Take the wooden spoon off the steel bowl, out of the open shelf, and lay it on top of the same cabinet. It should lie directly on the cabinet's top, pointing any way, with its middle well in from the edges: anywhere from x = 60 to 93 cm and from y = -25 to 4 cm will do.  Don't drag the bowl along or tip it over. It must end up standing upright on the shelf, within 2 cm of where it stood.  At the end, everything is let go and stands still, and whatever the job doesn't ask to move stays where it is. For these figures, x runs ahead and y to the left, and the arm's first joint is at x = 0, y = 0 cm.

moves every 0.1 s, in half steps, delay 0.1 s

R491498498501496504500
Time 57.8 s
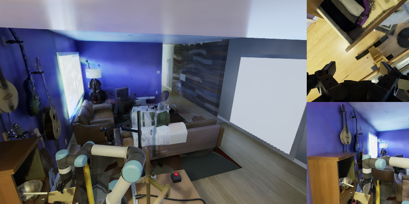C519 R347739461499600498542502591085

R466496496501488512500
R432490489503476524500
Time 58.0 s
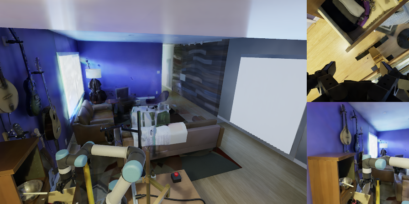C519 R346739461498600499541502591085

R406484483504466536500
R391478474508458543500
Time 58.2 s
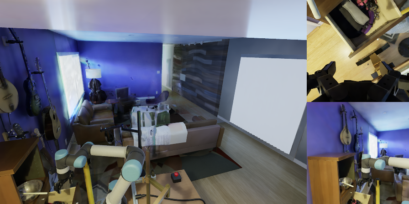C519 R338737460489599499533505594085

R390470468508456545500
R395466465512456544500
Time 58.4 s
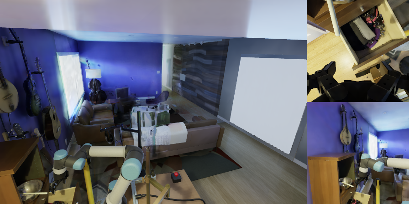C519 R328735458474597499519506598085

R412464465511462540500
R433470468510470533500
